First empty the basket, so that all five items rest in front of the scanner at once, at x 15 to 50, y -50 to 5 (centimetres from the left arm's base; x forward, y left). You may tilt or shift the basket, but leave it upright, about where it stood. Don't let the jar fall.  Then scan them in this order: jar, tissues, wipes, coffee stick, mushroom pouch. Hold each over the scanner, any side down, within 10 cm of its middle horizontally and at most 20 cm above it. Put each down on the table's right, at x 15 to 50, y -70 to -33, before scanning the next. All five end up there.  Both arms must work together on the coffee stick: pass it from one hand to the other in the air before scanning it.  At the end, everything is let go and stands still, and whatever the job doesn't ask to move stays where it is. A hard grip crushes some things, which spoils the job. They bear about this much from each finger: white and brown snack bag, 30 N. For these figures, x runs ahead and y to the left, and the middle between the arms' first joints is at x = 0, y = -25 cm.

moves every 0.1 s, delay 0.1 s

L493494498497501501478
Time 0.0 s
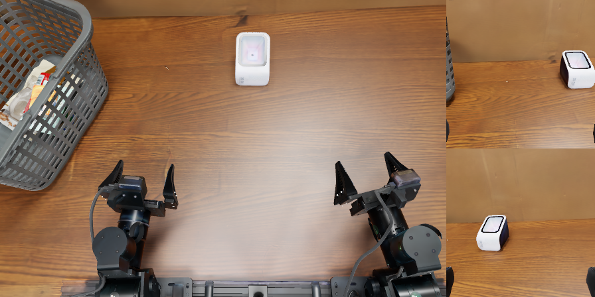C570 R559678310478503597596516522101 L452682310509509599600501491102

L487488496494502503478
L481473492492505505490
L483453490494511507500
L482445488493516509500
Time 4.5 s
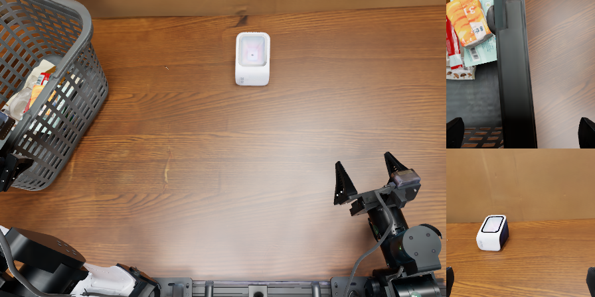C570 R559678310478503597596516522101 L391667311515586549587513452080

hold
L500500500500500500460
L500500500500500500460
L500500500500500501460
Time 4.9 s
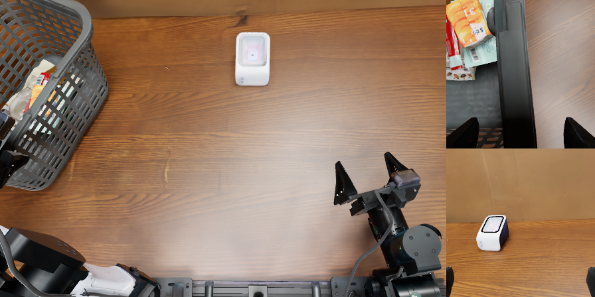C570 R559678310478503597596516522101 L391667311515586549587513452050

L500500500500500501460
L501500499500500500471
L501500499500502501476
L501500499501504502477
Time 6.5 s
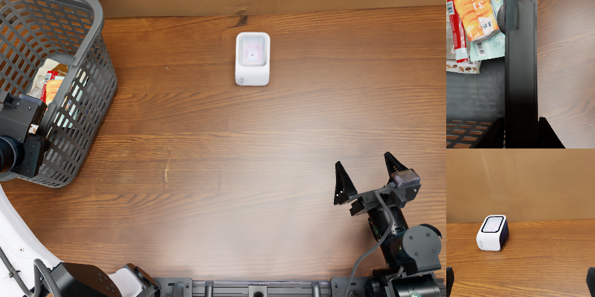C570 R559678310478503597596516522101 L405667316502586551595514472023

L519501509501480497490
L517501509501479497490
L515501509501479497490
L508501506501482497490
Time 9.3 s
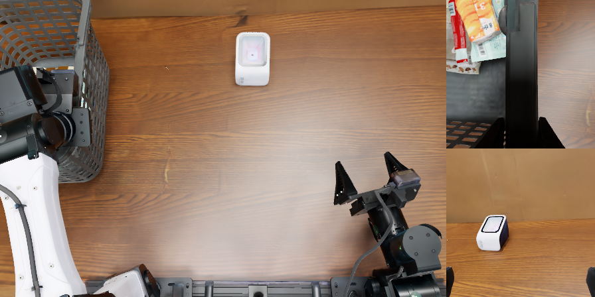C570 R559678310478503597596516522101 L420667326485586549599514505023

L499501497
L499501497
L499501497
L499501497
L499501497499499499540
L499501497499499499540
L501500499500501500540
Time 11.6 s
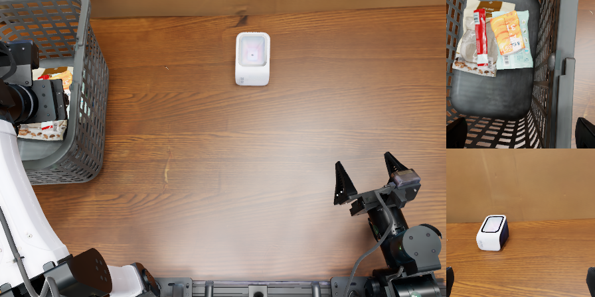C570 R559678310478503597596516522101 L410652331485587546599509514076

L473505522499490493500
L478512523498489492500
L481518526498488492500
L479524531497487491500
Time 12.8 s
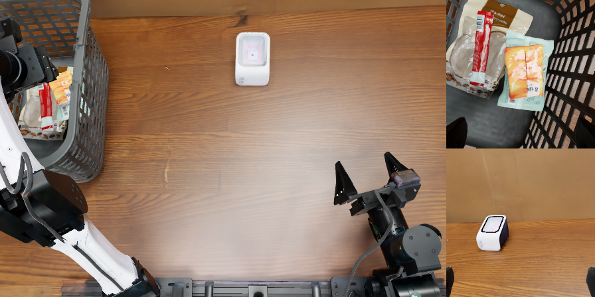C570 R559678310478503597596516522101 L397666351492593537594495534076

L494510511499494496500
L495512511498494496500
L495513510498495496500
L496512510498495497500
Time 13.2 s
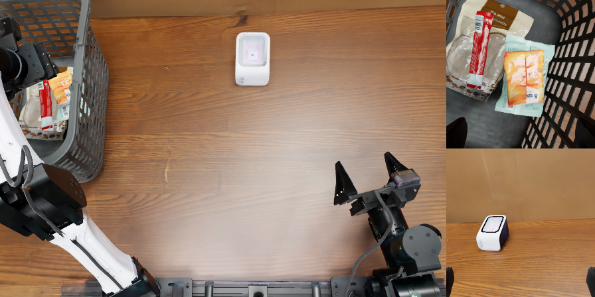C570 R559678310478503597596516522101 L396668353493593536593493537076

L496511509498495497500
L497509507499496498500
L497507505499496498500
L498506504499497498500
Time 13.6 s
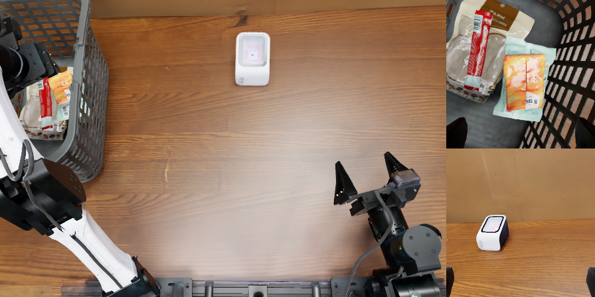C570 R559678310478503597596516522101 L396669354493593535592492538076

L498506504499497499500
L497506504499497499500
L497506504499497499500
L497505504
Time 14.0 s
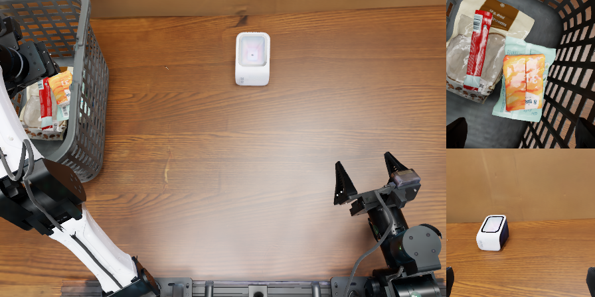C570 R559678310478503597596516522101 L396669355494593535592492539076

L498504502
hold
hold
hold
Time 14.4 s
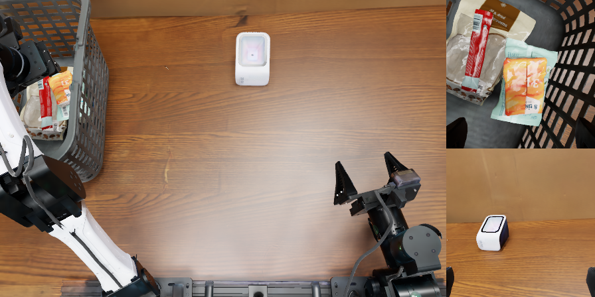C570 R559678310478503597596516522101 L396671355494594535591491541076

L501508502499502499500
L503517504499503498500
L505532507498505496500
L508542506496506494500
L509536502496506494500
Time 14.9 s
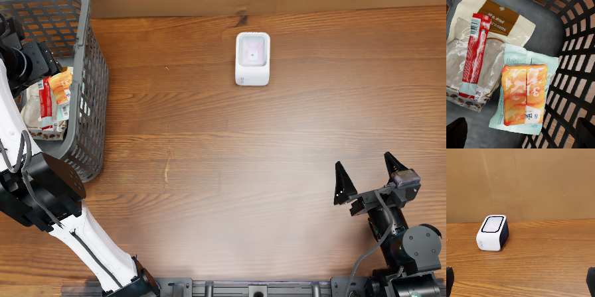C570 R559678310478503597596516522101 L395675358495593535591490540076

L508534502497506495500
L507531502498505496500
L507530500498504497500
L507527499498504497500
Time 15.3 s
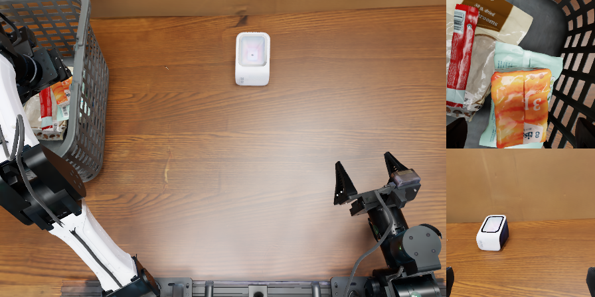C570 R559678310478503597596516522101 L396684359499594534592488538076

L507520498498504497500
L506516498498503498500
L505516499499503498500
L505518498498503498500
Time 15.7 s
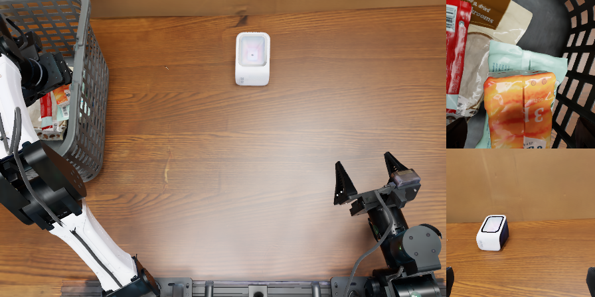C570 R559678310478503597596516522101 L397688360500594534592487537076

L505518497498503498500
L504518498498503498500
L505519497498503498500
L505516497498503498500
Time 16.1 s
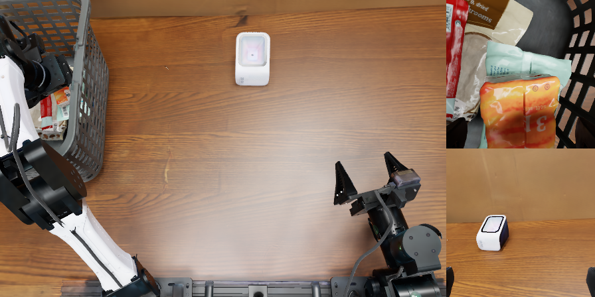C570 R559678310478503597596516522101 L397690361500594534592487537076

L505514496498503498500
L505511497498503498500
L505511497498503498500
L505511497498503498500
L505511497498503498500
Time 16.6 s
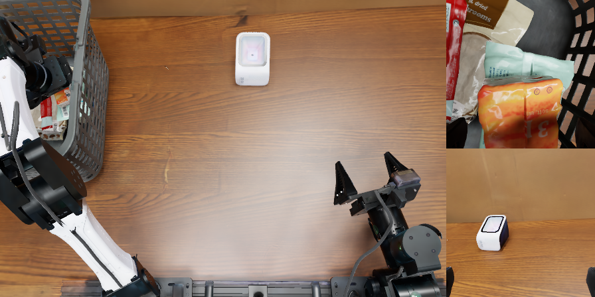C570 R559678310478503597596516522101 L397692361500594534592487537076

L504510497499502498500
L503506498
L501502499
hold
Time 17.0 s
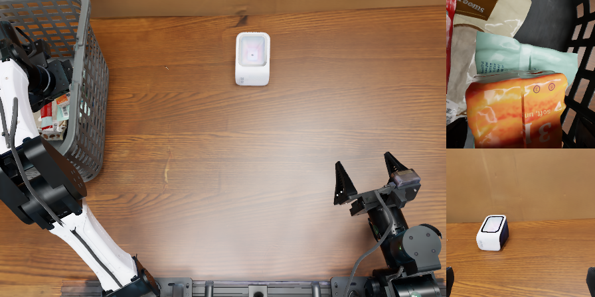C570 R559678310478503597596516522101 L398695360502595532592486535076

L499498500
L499498500
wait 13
L499499500500500501494
L500499500500500501494
L499499499500500501489
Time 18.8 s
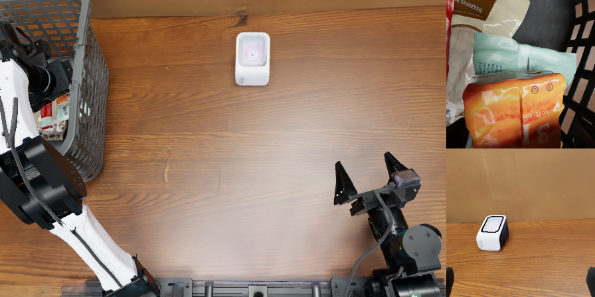C570 R559678310478503597596516522101 L398695360503595532593485535072

L499498499500500501489
L499498500500500501489
L500498500500500500489
L500498500500500500489
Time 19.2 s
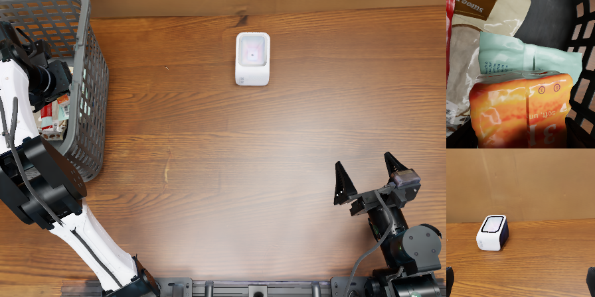C570 R559678310478503597596516522101 L398695360502595532593486535056

L500498500500500500489
L500498500500500500489
L500498500500500500489
L500498500500500500494
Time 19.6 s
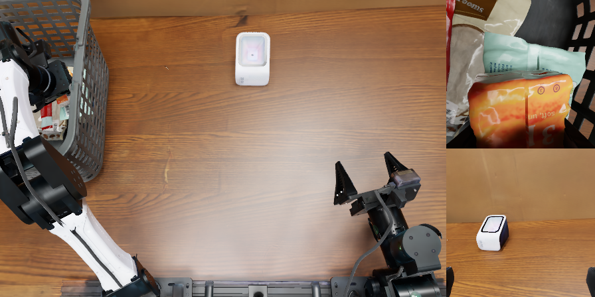C570 R559678310478503597596516522101 L398695360502595532593486535051

L500498500500500500494
L498487501500500500494
L496477501501500500504
L494463502503500503500
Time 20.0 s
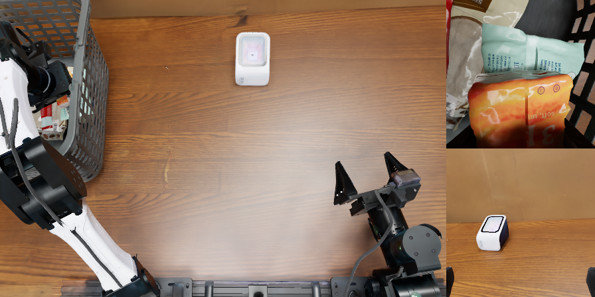C570 R559678310478503597596516522101 L399693358503595530592486535051

L495459498504500504500
L499454487505501507500
L502447477506501510500
L505436467508501513500
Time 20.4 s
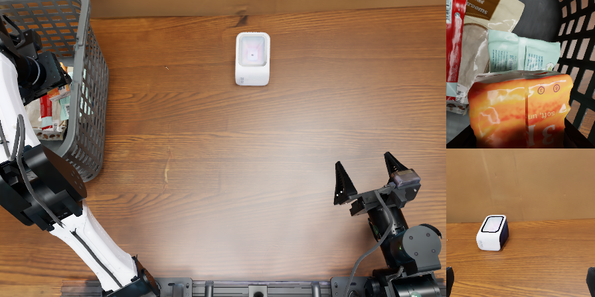C570 R559678310478503597596516522101 L399681357501595533593487535051

L508436460508500515500
L511444457506500514500
L512452457504500513500
L518466464502502510500
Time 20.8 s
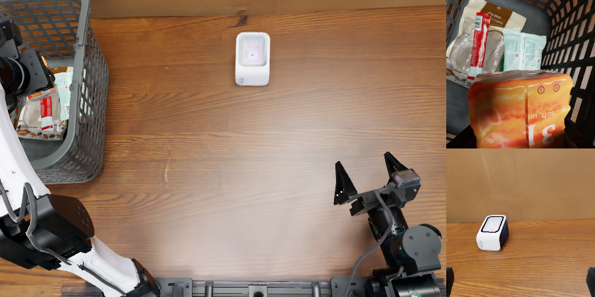C570 R559678310478503597596516522101 L402658344488589544594496534051

L524476471501503507500
L528484476500504505500
L518494485499502503500
L522500487498502501500
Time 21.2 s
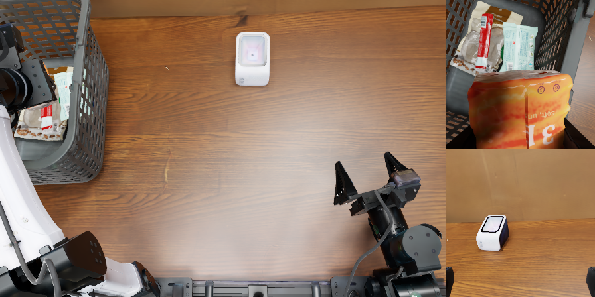C570 R559678310478503597596516522101 L410647334483586548595501531051

L529505487497503499500
L539506485497504498500
L527503489
L527506490499501498500
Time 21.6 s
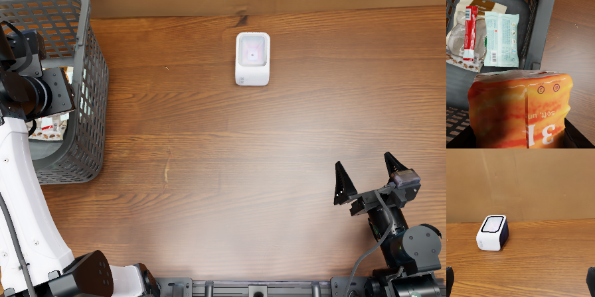C570 R559678310478503597596516522101 L421646330487587548597501524051

L530512490498501497500
L538516489497502496500
L526511492
L524513492499499498500
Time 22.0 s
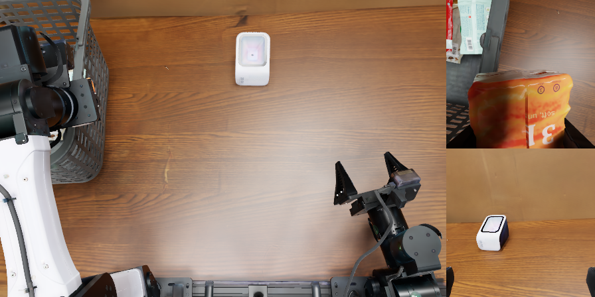C570 R559678310478503597596516522101 L432648326492588547598499519051

L527517492499499498500
L534522490498500498500
L523516493
L521519493498498499500
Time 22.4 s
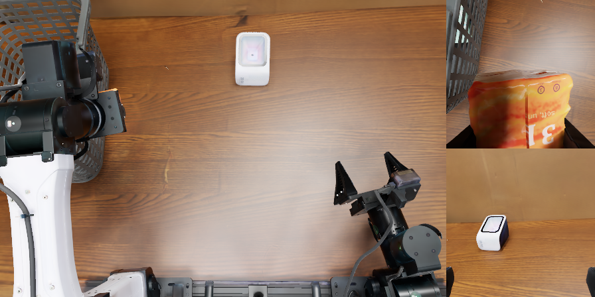C570 R559678310478503597596516522101 L443653323496589546599496515051

L523523493498498499500
L529529490497499498500
L519521493498497499500
L518522493498497499500
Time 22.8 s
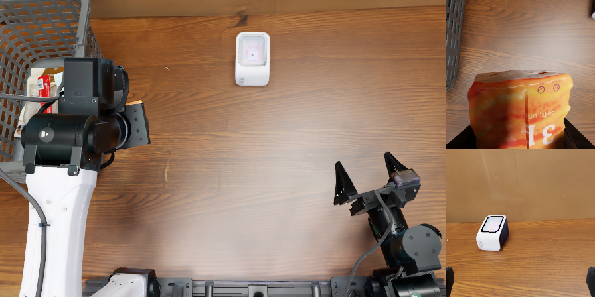C570 R559678310478503597596516522101 L452659320499590544599495513051

L522525493498497500500
L528531489497498499500
L518524493498497500500
L517523493498496500500
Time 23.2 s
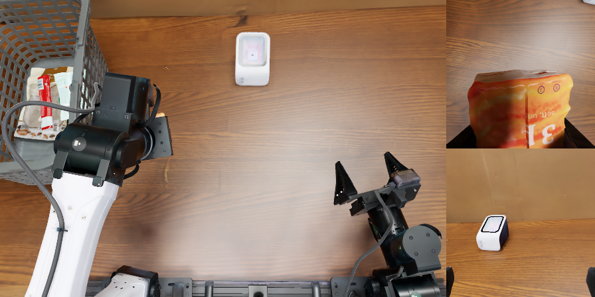C570 R559678310478503597596516522101 L461666317502591542599493511051

L521525493499497500500
L527531490498498500500
L517524492498497500500
L517524492498496500500
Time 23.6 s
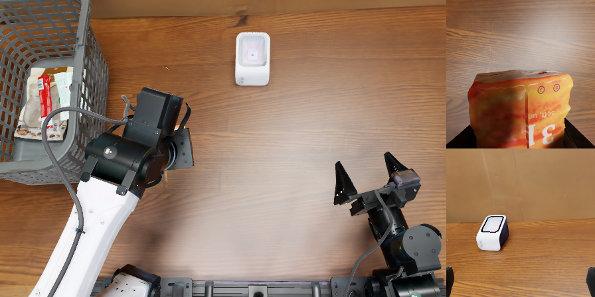C570 R559678310478503597596516522101 L469673314503591541599492509051

L521525493499496500500
L527531490497497500500
L517525493498496501500
L517527493497496501500
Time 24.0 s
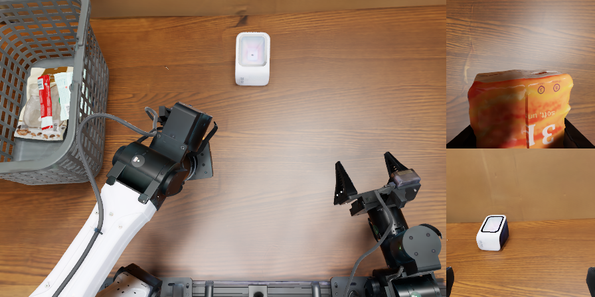C570 R559678310478503597596516522101 L478679310506592540599490508051

L521532493497497501500
L526538490496498501500
L517531492496497502500
L517530492496497502500
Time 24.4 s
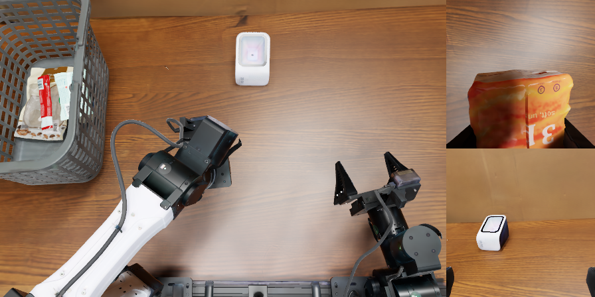C570 R559678310478503597596516522101 L486686308508592538599488506051

L521532492497497502500
L526538489496498502500
L516532491496497503500
L515531492497497503500
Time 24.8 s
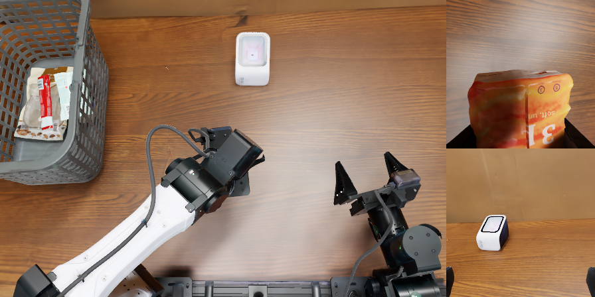C570 R559678310478503597596516522101 L495693305510593536599487505051

L520532492498498502500
L525538488497499502500
L514532490496498504500
L513533491497497503500
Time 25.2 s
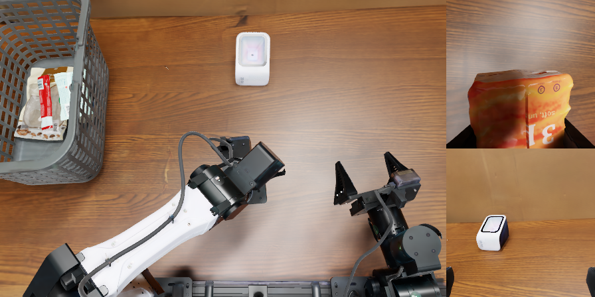C570 R559678310478503597596516522101 L504701302512593534599486504051

L517535492498498502500
L521541488497499503500
L510534490497498504500
L503533493498497504500
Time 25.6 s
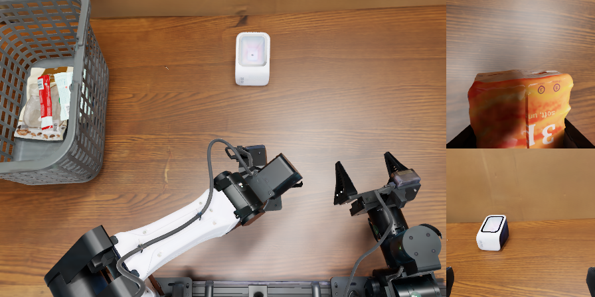C570 R559678310478503597596516522101 L512708299514594532599484503051

L501533496499497503500
L500536494498498504500
L497534493498498505500
L496526495499499505500
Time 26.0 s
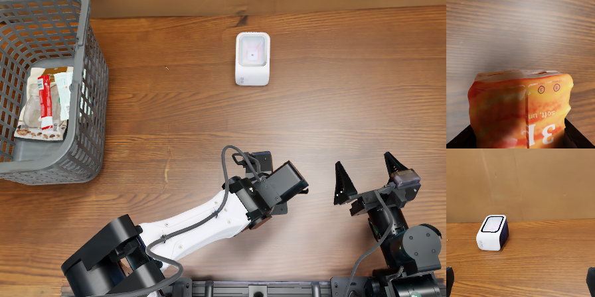C570 R559678310478503597596516522101 L515715299515594531599483504051

L495523496499499505500
L493523497499499504500
L492524497499498504500
L491523496499498505500
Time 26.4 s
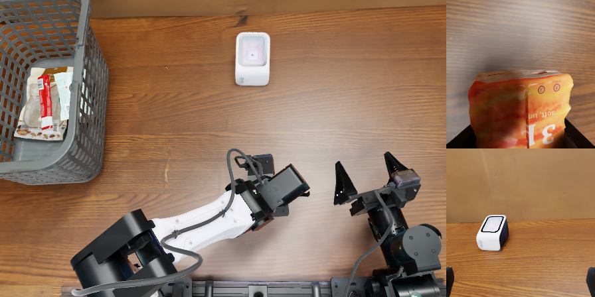C570 R559678310478503597596516522101 L516719298515594531599483504051

L492523496499499505500
L492522496499499504500
L492520496499499505500
L491518496499499505500
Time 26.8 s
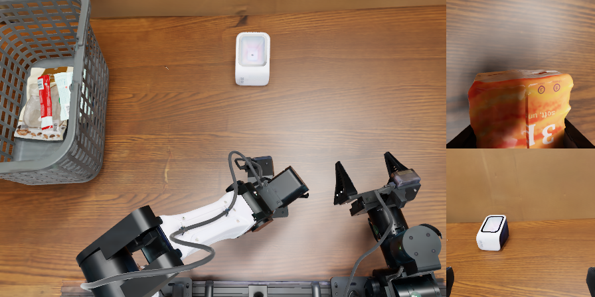C570 R559678310478503597596516522101 L515722298515594531599483504051

L492515497500499504500
L493513497500499504500
L492513496499499505500
L492513497500499504500
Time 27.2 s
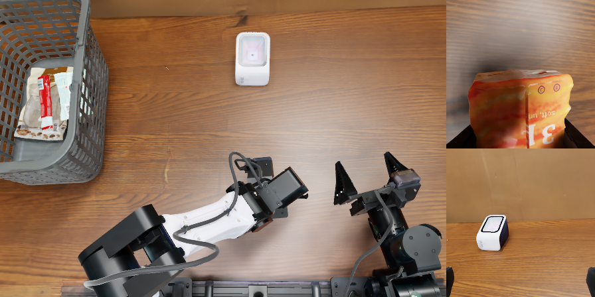C570 R559678310478503597596516522101 L515723298514594531599484504051

L493511497500499504500
L495506499
L498502500
hold
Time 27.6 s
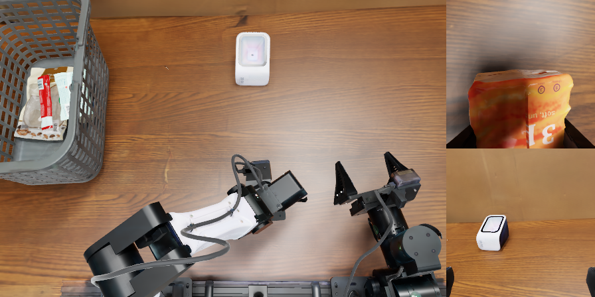C570 R559678310478503597596516522101 L514726297511595531599487505051

hold
hold
hold
L500501499499500500537
